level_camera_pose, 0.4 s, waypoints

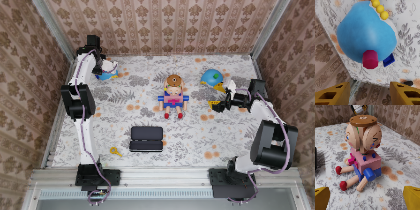R 237 773 485, -87 27 42, 43 -1 90, 81. L -340 831 714, -15 88 44, -23 40 -89, 42. Camera 958, -2 87 49, 100 3 0
R559693371413527542543499590081 L415708428485588544477540411042

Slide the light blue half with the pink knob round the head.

R559694371414528542544500590081 L415709428485589543477539411041
